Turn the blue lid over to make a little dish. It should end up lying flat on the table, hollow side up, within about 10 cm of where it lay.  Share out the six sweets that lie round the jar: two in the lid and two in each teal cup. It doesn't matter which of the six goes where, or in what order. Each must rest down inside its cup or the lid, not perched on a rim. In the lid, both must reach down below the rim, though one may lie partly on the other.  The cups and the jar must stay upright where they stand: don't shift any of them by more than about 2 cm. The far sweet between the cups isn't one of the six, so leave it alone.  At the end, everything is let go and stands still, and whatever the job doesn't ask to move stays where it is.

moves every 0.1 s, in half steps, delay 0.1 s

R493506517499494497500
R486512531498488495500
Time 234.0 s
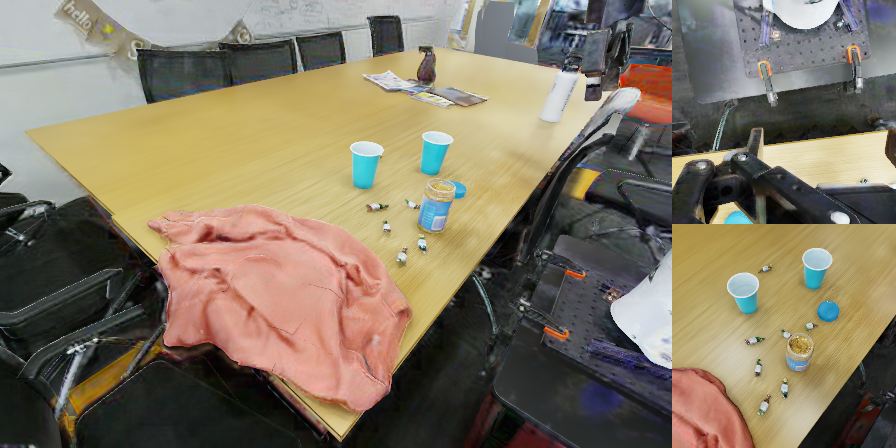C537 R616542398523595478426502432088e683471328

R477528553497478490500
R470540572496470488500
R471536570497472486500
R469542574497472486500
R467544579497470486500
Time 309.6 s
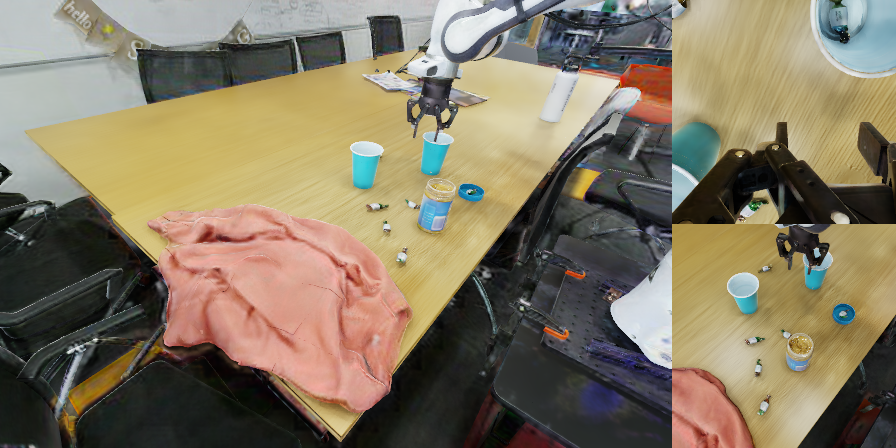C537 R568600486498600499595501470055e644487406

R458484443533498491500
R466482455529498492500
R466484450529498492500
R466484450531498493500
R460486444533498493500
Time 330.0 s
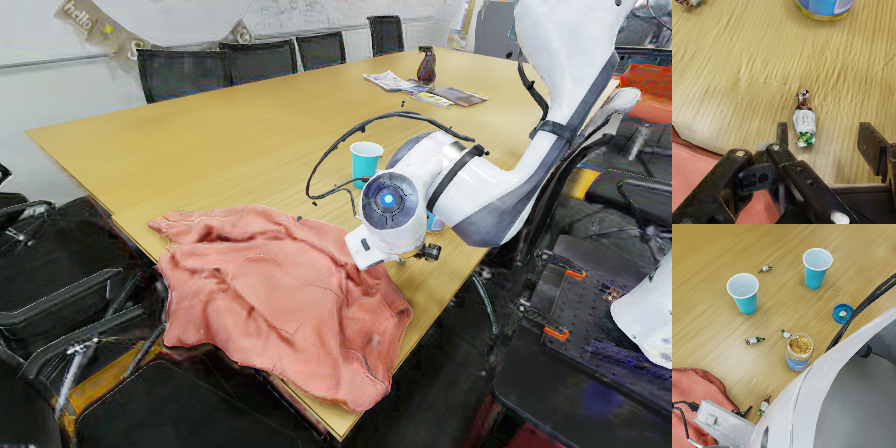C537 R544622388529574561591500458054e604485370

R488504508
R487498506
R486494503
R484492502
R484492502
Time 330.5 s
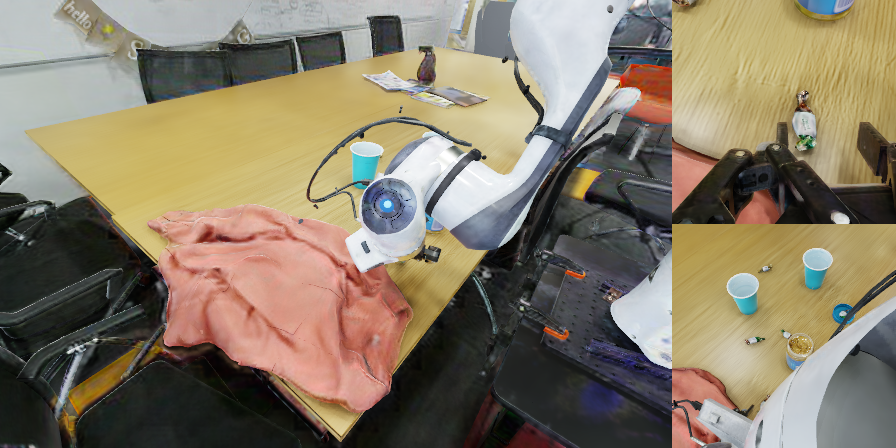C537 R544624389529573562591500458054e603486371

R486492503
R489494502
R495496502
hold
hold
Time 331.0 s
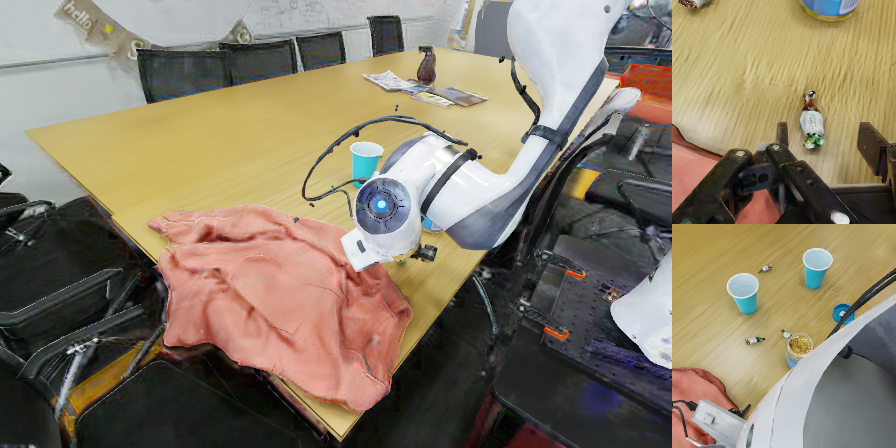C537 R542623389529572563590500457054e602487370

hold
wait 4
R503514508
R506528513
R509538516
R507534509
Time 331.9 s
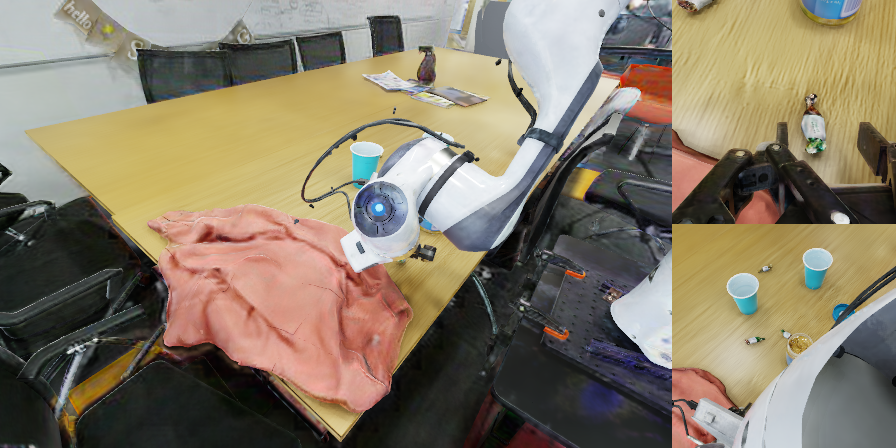C537 R543624391530571563590500457054e601488371

R504534506
R499532504
R497530503
R495530502
R496526500
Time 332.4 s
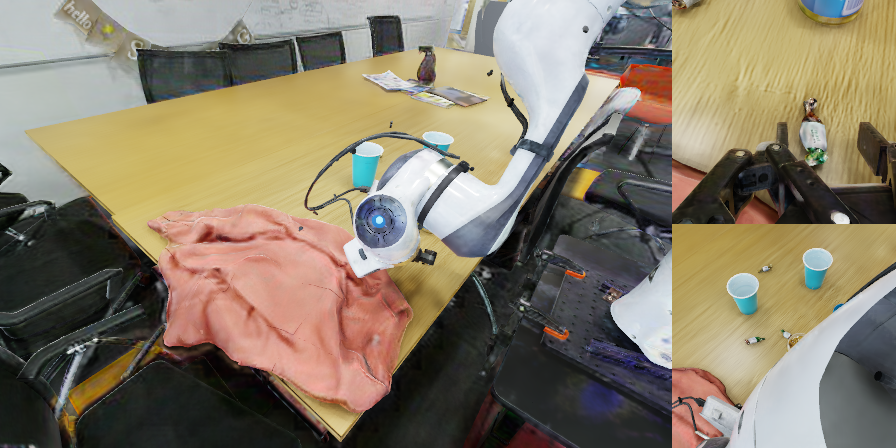C537 R545628393531570564590499457054e599490372

R494524500
R496526500
R494522500
R494520498
R493518495
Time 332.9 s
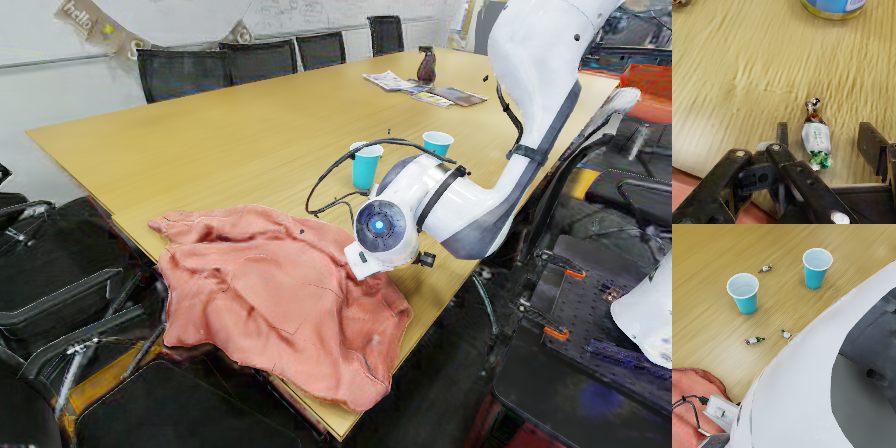C537 R545631395531570564590499457054e598492373

R493516495
R493514495
R493512495495500502460
R493512495495500502460
R494512493495500502460
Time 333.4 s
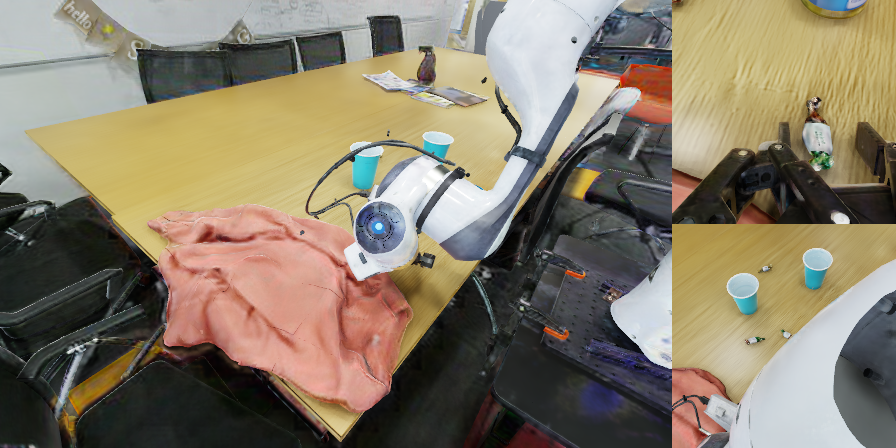C537 R545632395531570564590499457047e598492374

R496510494497500503460
R497506497497500503469
R500504496497500501479
R501504496497500501481
R501504496497500501481
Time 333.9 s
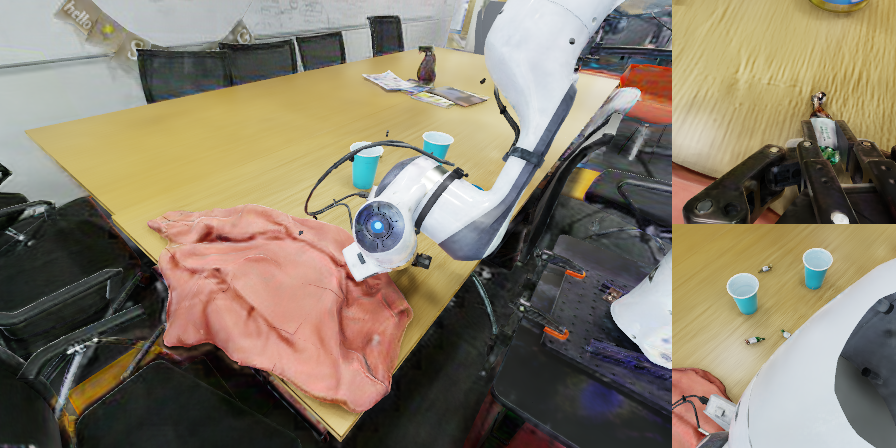C537 R544632395531571564590499457020e598493374

R501504496497500501481
R501504496
R501504496
R501504496
R501504496
R501504496
R501504496
R501504496
R501504496
R501504496
R501504496
R501504496
R501504496
R501504496
R501504496
R501504496
R501504496
R501504496
R499486504497502503490
R498468510494502504490
R493442534486506509490
R492416559480508514490
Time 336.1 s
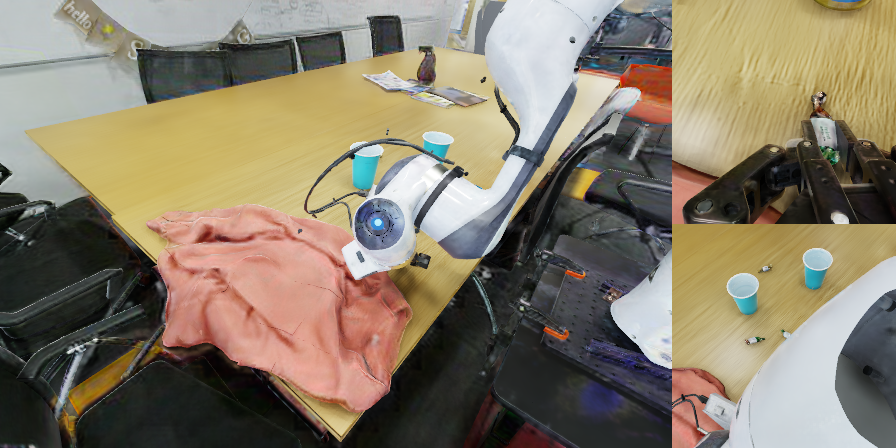C537 R543632395529573562590501457020e599491374

R494394594472512517490
R496382614467514517490
R503392608470512516490
R507408593473510515490
R508426574474508511490
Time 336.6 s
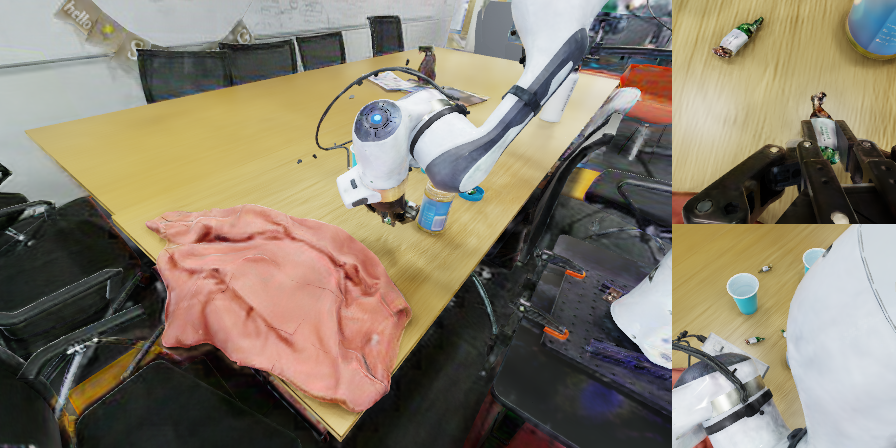C537 R537618414523585547586505449020e611483379

R508448540481504505490
R504452540481504505490
R498452544480506507490
R492448559477506510490
R496454550480504507490
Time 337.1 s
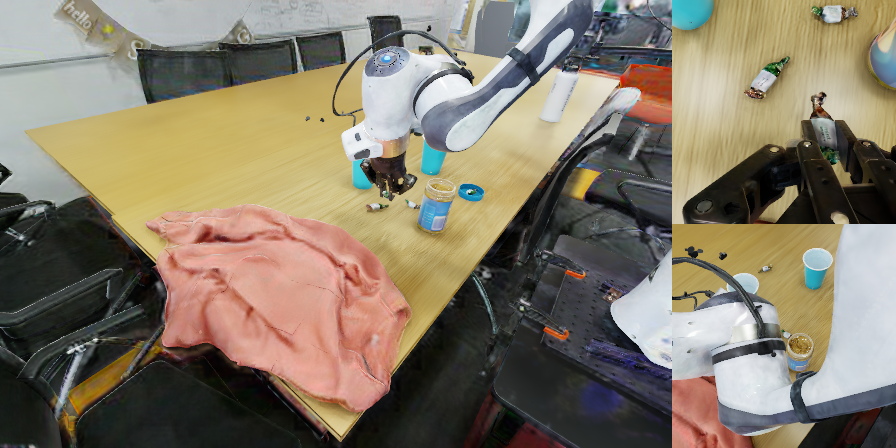C537 R536610427517592535583506444020e619480382

R495454556480504507490
R493456555477506508490
R487452561474506511490
R488462547479504509490
R486466553477504508490
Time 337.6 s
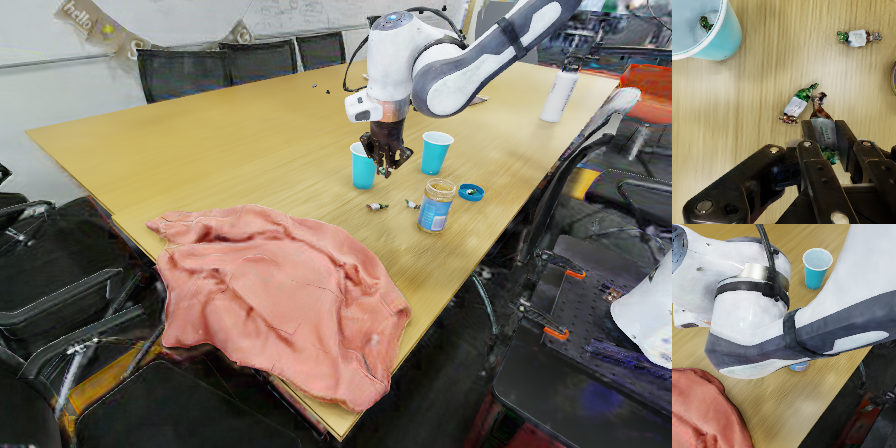C537 R535602441511596525579506439020e623480386

R482472553475504510490
R477472560472504513490
R482478547476502508490
R483476549474504507490
R482476551471504508490
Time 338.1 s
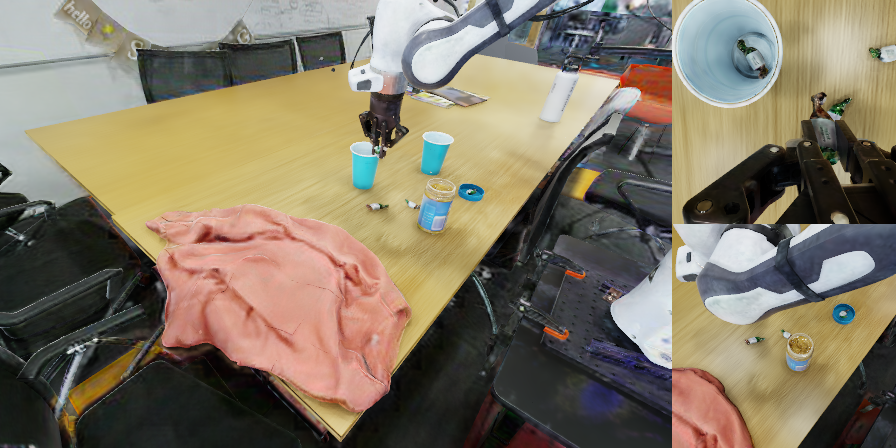C537 R532597454503599516575508435020e625482392

R478470558469504509490
R483474545472502506490
R480478550471502508490
R475482553468502511490
R472480562465502512490
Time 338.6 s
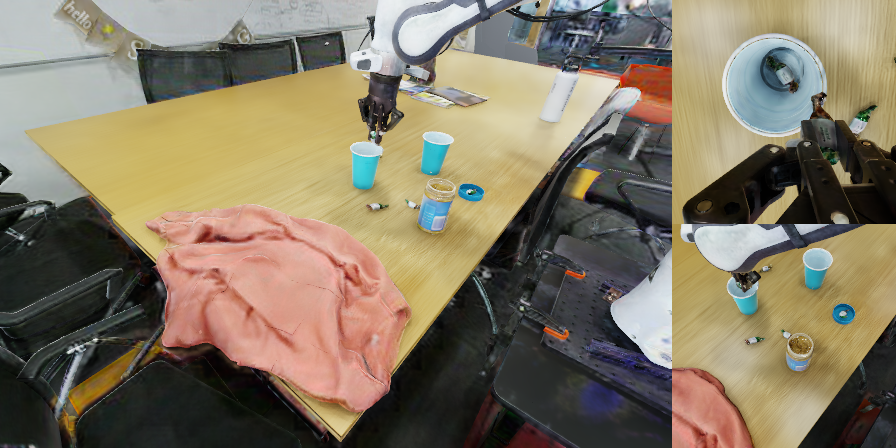C537 R530593468497600506571506430020e625489400

R476484546470500510490e485562550
R479518526475498510490
R483550506478496507490
R488574493481496504490
R489578489484496502490
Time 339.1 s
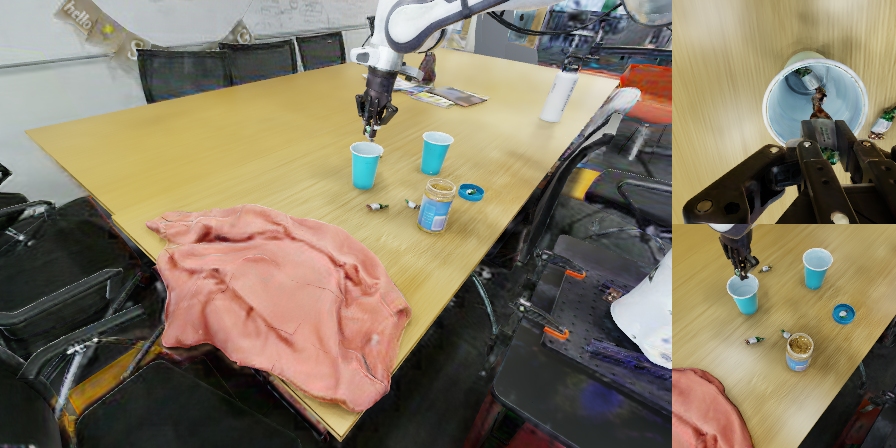C537 R527597477491599496569503428020e623498408

R488568491489496502490
R490552492493496502490
R490538494495494502490
R492524493496494500490
R494516493496494500490
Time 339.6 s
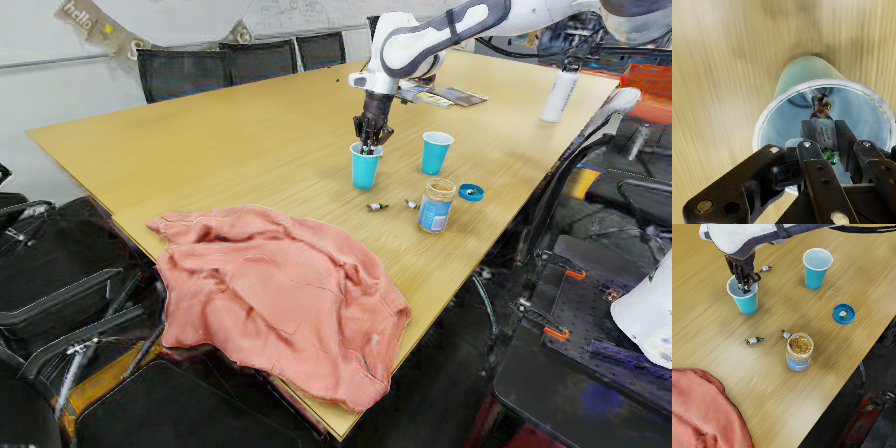C537 R527610477490599491568501427020e621505412

R493512495498494499490
R495510496498494499490
R495512496498494499490
R495512496498494499490
R497514497498494499490
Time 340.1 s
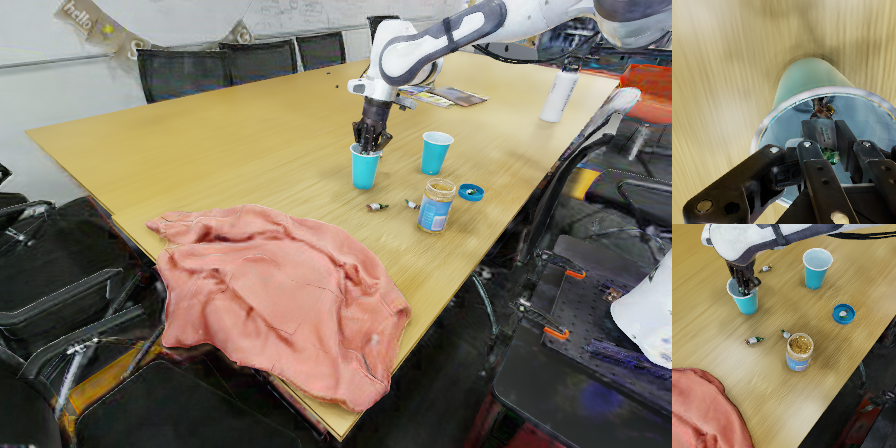C537 R526614476490599491568501427020e621506413

R497508497498494499490
R497502497498494499490
R500502496496492499490
R500502494496492499490
R500502494496494499490
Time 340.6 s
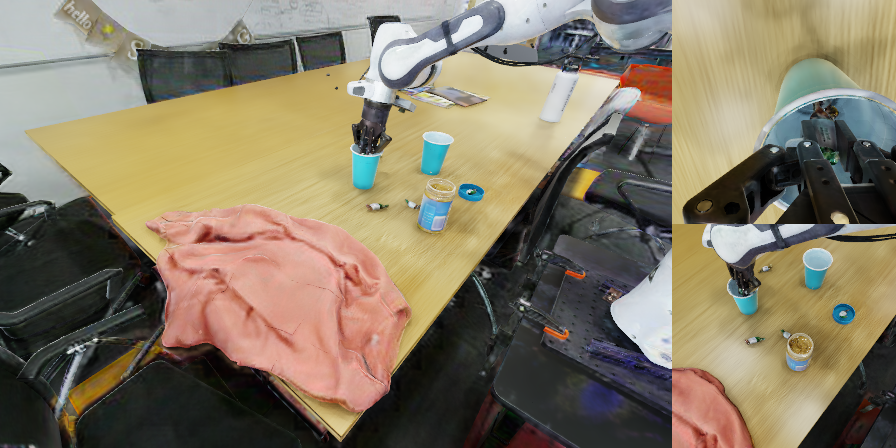C537 R526615477489599491569501427020e620507413

R502502494
R503502493
R503500493
R503500493
R502502494
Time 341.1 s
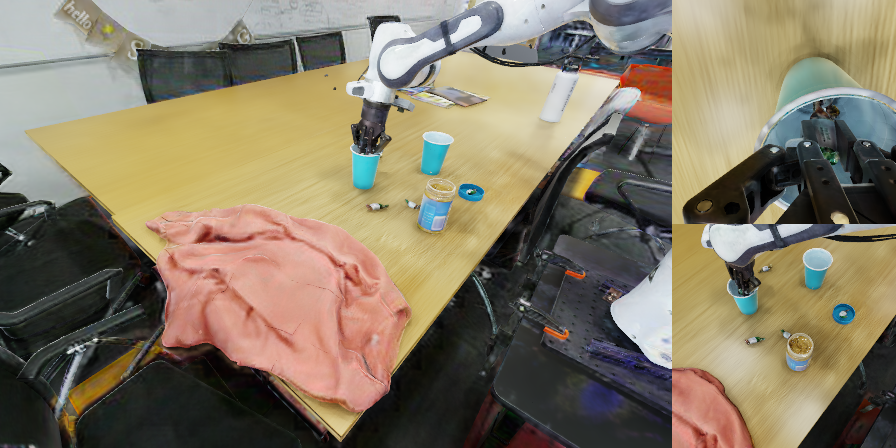C537 R526615477490599491570501429020e620508413

R502502494
hold
hold
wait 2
R501500498500502500514
R501500498500500500508
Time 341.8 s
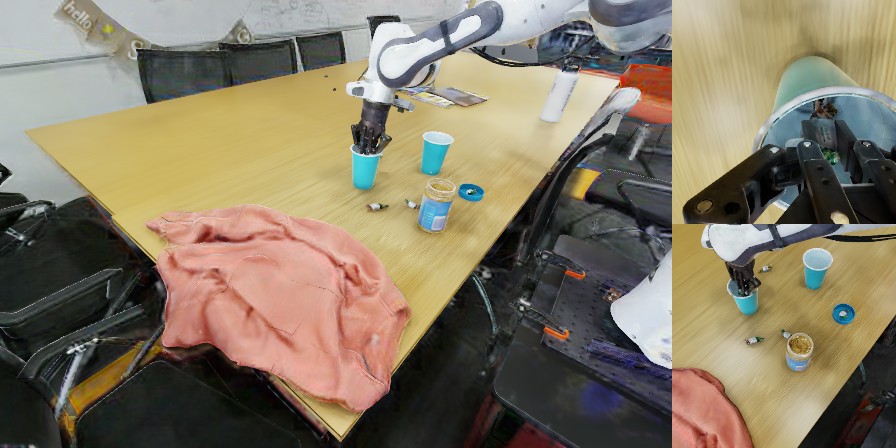C537 R526615476490599490570500429020e620508413

R501500498500500500508
hold
R503504499
R503504499
R503504499
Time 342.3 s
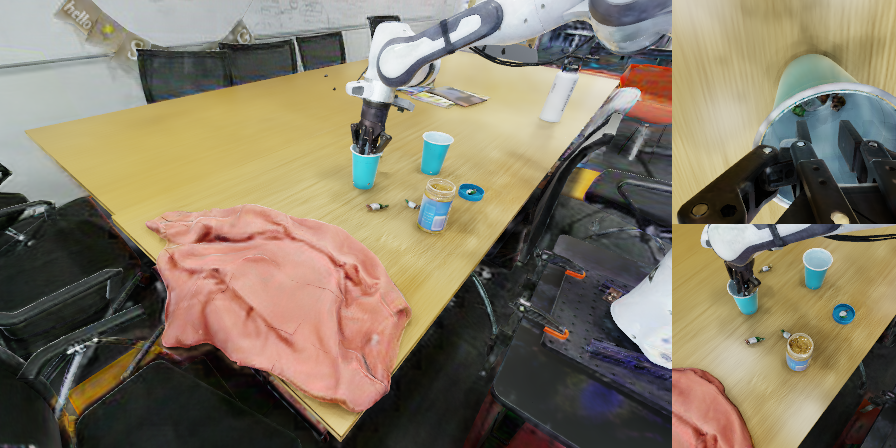C537 R526615476490599490570500429027e620508413

R503502499
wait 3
R504482501
R506460502
R506426500501502496500
R507394498505504493500
R501392477514510482500
R491400451522518472500
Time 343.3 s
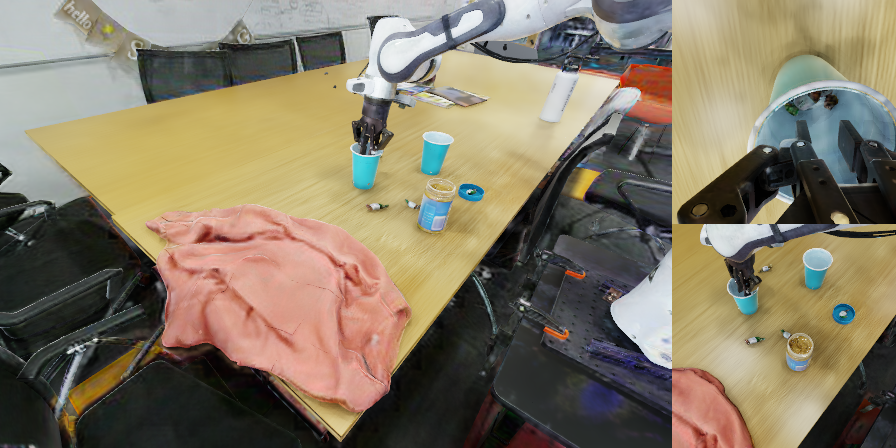C537 R527611476492599489570498429027e619506412

R484428430528522461527
R486454420534524455527
R493472420538524452525
R496480428540526453515
R501486436539526455505
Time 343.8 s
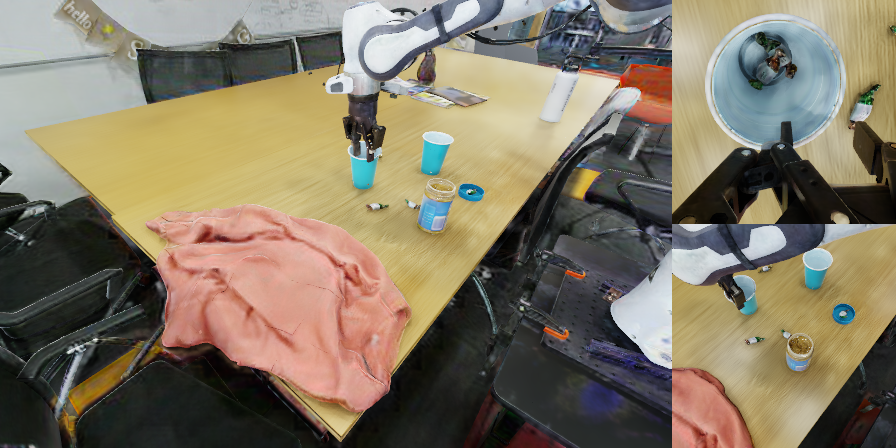C537 R524606460515599501561491421052e611501402

R501488442539526455500
R498496450540526458500
R490506455540526458500
R490524466539526459500
R488534476539524461500
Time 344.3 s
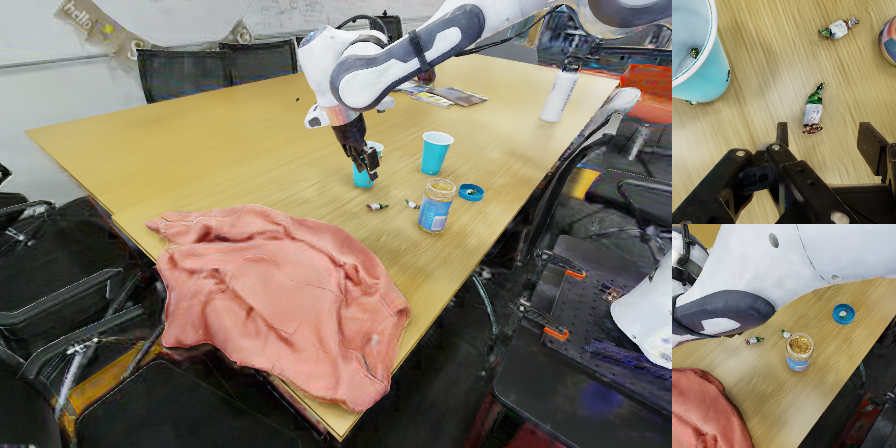C537 R526609444545588514547490412054e599504392

R485526494532520474500
R487526512527516480500
R491518524523514485500
R493510529522514487500
R490502526519510490500
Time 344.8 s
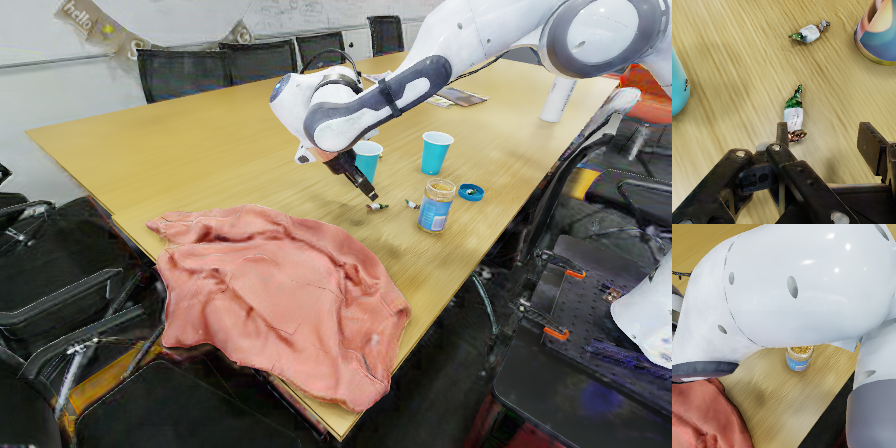C537 R529619439562576520537493407054e588518387

R485500522517508496500
R484496519515504499500
R484492519513504501500
R488490519513502501500
R488492521512502502500
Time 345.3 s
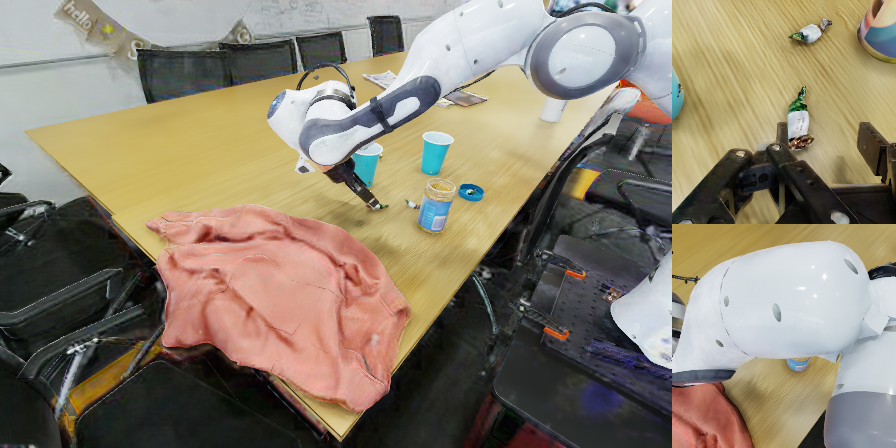C537 R530623440566572520534494406054e586524387

R488494519512502502500
R486492518512502502500
R485488518511502504500
R482484519511502504500
R480480518511500504500
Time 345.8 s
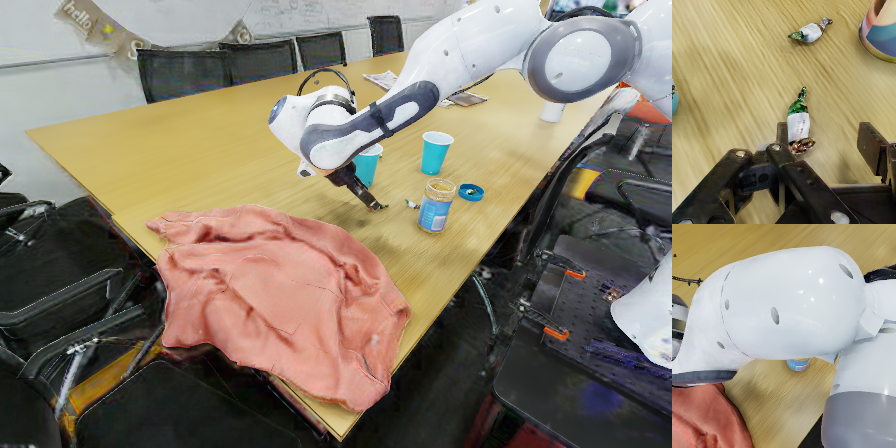C537 R531625440567572520534494406054e586525387

R480480518511500504500
R480480518511500504500
R482484514509502505500
R486488508507502505500
R492494503
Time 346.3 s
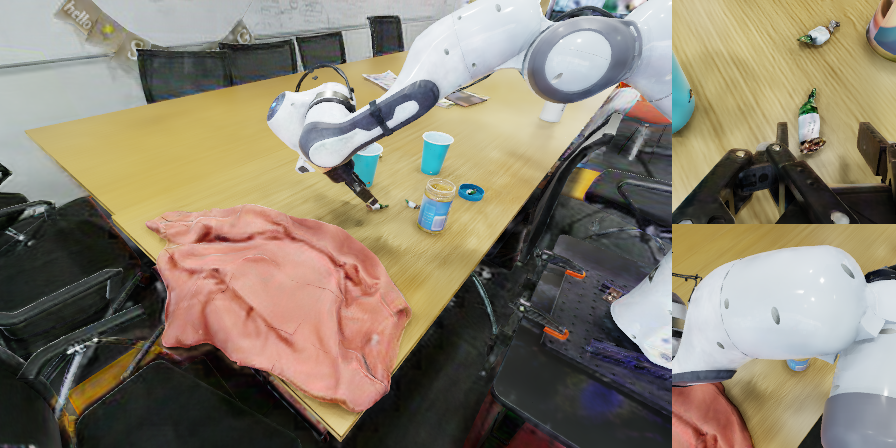C537 R529623442566572522533499406054e586525387

hold
hold
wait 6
R510518502
R516532504
R518542505
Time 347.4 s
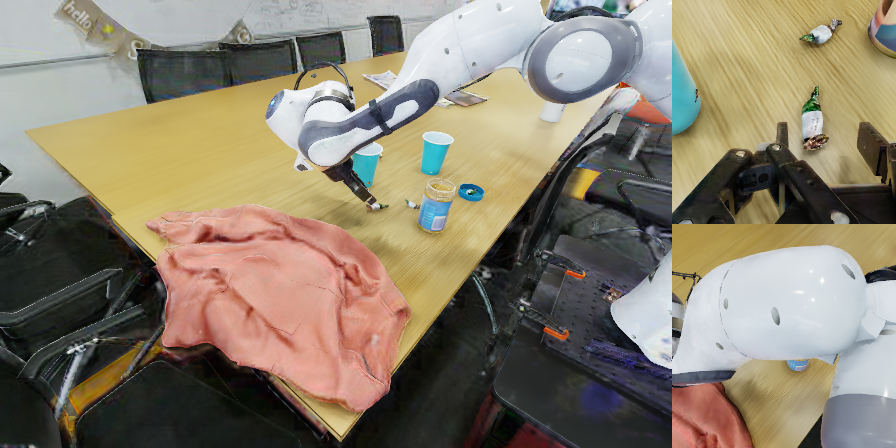C537 R529623442566572523533500406054e586525387

R515534506
R513530505
R509524504
R509522504
R509522504500498500500
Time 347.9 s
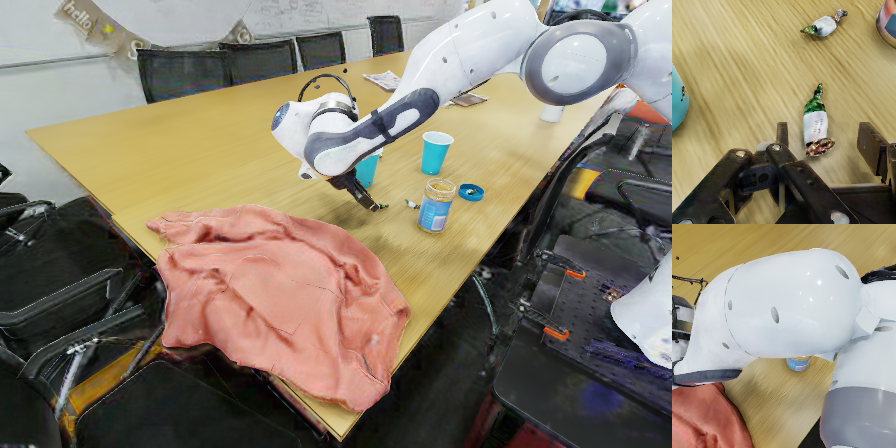C537 R531629443566572523533500406054e586526388

R507516503
R507516503
R507518505
R507514505
R507512505
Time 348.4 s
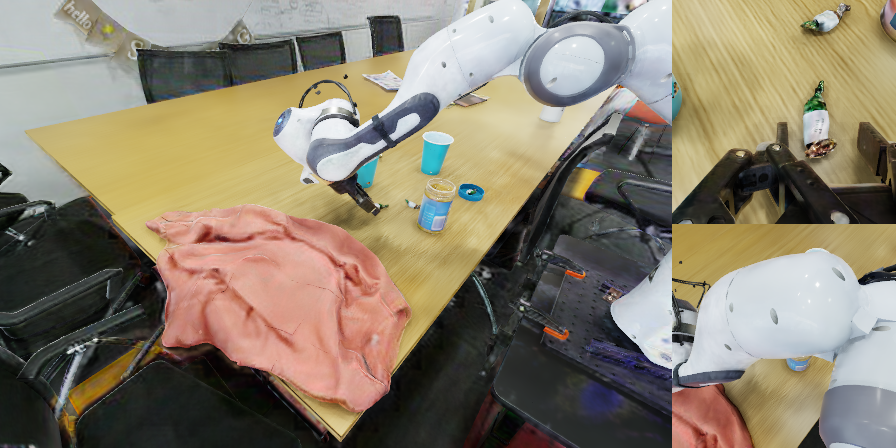C537 R532632443566572523534500406054e586527388

R507510505
R505508504
R503506503
R503504503500500500460
R503504503500500500460
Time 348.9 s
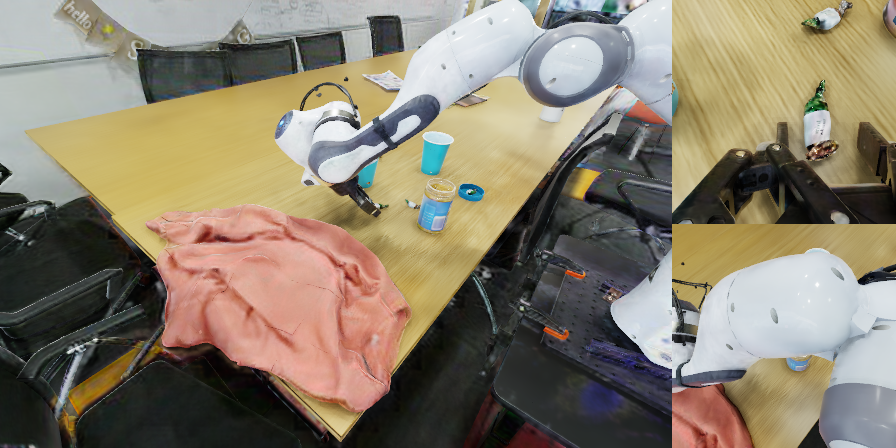C537 R533633443566572523534499406053e586527389

R502504505500500500460
R501504503499500502460
R502506501499500502469
R502506501499500502479
R502506501499500502485
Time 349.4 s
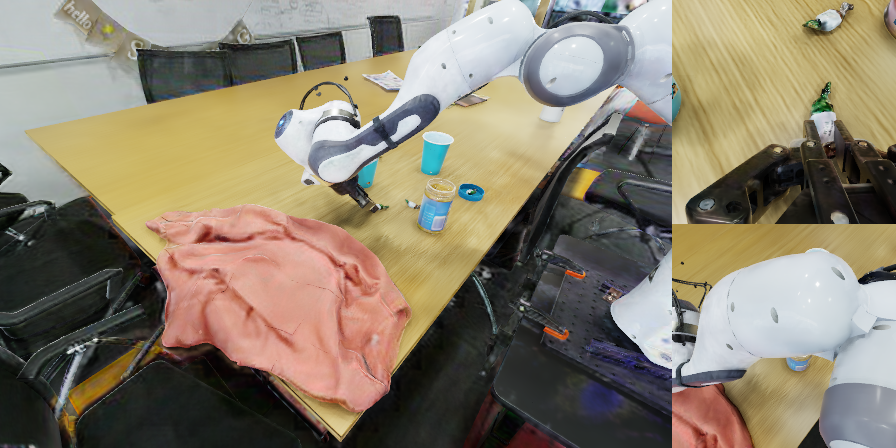C537 R533633443566571524534500406016e586527389

R502506501499500502485
R502506501499500502485
R502506501
R502506501
R502506501
R502506501
R502506501
R502506501
R502506501
R502506501
R502506501
R502506501
R502506501
R502506501
R502506501
R502506501
R502506501
R502506501
R502506501
R505486504
R506466507499502504490
R516432519499508514490
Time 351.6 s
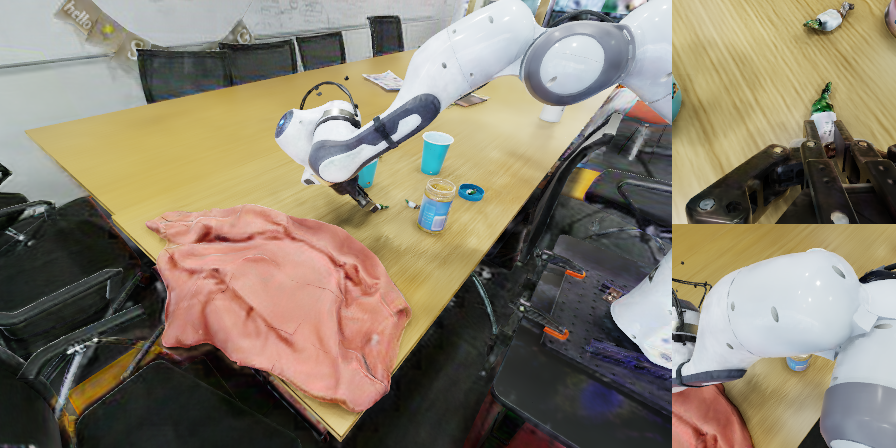C537 R533633444565572524534500406016e587525389

R528398528498514523490
R548366542494520532490
R567348549492524538490
R585350557492526542490
R596362561492524542490
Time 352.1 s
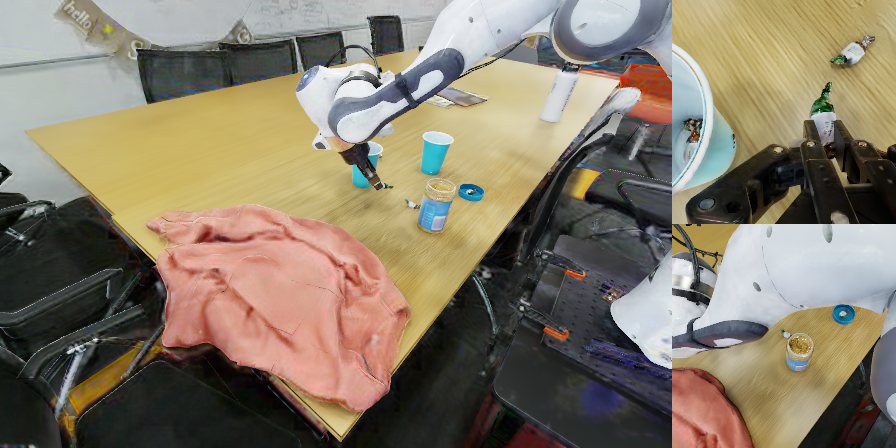C537 R536618455554582519525505403016e597510394

R603380561490522541490
R603394561490520541490
R591414553490518537490
R577428545491514533490
R563440537493510529490
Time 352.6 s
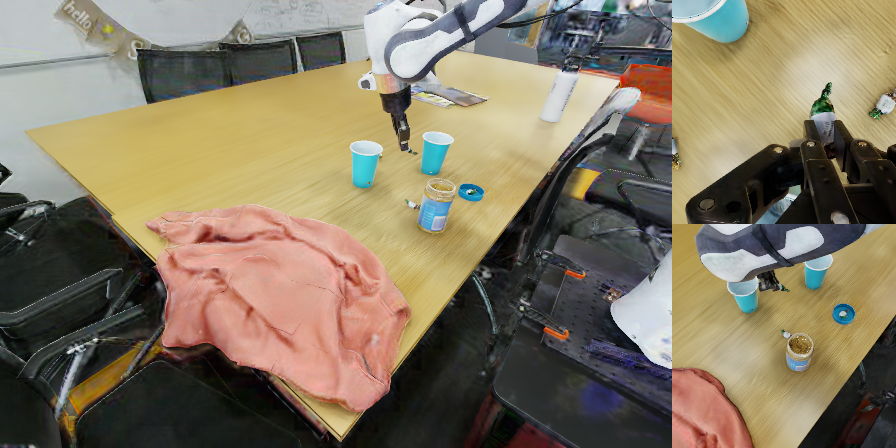C537 R554599474532594510507508401016e618490397

R540454518493506523490
R535458520492506521490
R537458527493506523490
R542454540492506525490
R538458534494504521490
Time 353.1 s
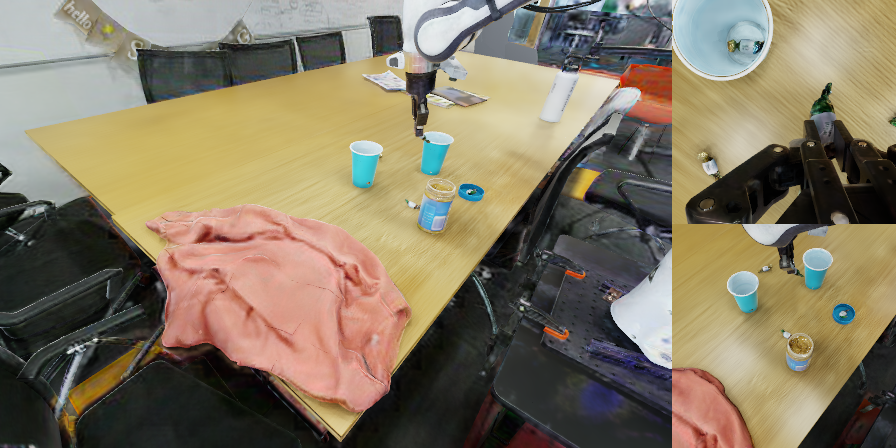C537 R564593483518598507498507400016e628484396

R541460537493506523490
R541464539494506526490
R542466546494506528490
R536468535493504523490
R536482540495504524490
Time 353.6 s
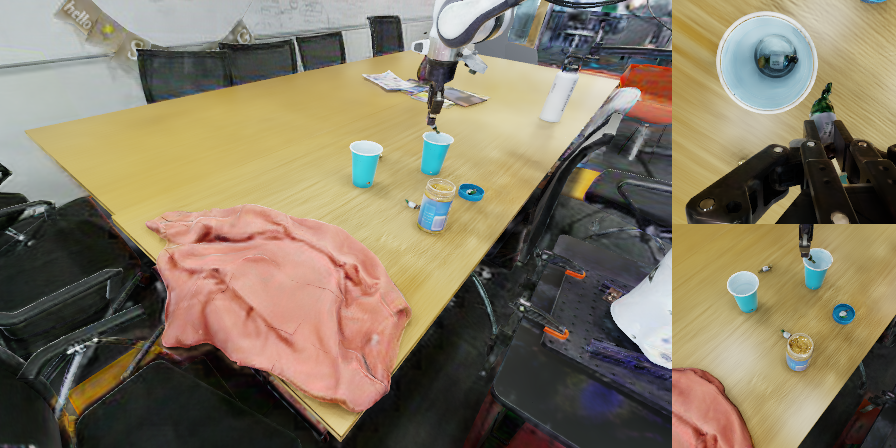C537 R574589494505600505489505401016e635483398

R533494543494506526490
R534504550495506528490
R524504537495504524490
R506532524495500518490
R488558508495498513490
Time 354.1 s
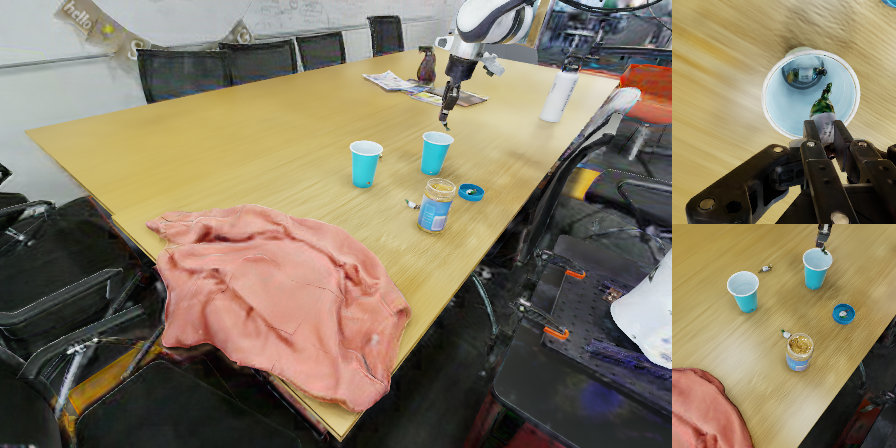C537 R585590504492600504481503402016e640483401

R475580499496496511490
R472568495496494509490
R475564497496494509490
R479552498497494507490
R483544500498494506490e485522518
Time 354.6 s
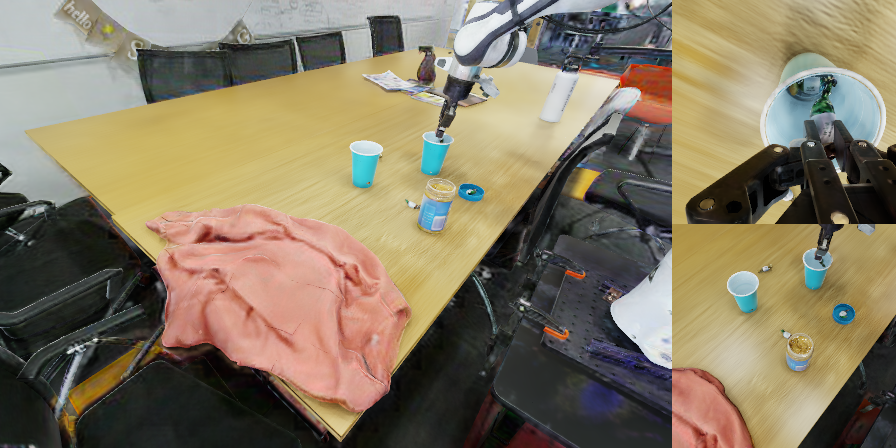C537 R585604504489599504480501402016e640488406

R483536500498494506490
R485528501499494504490
R486522503499494504490
R484516502499494504490
R484514502499494502490
